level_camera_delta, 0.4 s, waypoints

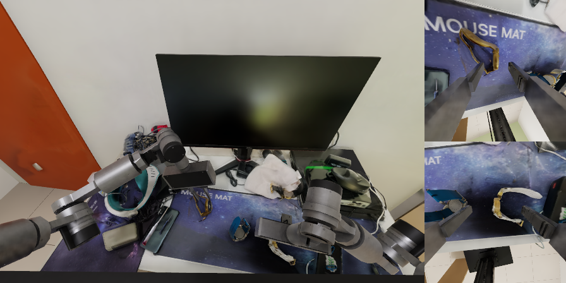R 207 615 225, 9 94 33, 97 -1 -25, 80. L -35 630 371, 30 95 -4, 95 -30 -9, 40. Base. Camera 716, 0 68 74, 100 0 0

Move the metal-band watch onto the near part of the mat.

R500500500500500500499 L516549502501499500501 B500500500
